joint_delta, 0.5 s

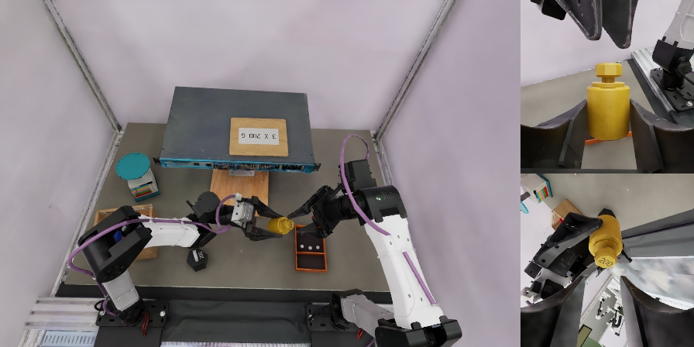R joints 12 65 77 -77 -29 63, 183 -155 284, 25 55 -80, -63 -53 -57, 42. L joints -48 101 45 67 52 1, 198 -111 223, -18 -98 13, -97 15 -17, 46. Camera -140 -46 964, 57 -1 -82, 2 -100 3

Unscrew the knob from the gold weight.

R527502454557526520501 L500500500500500500454
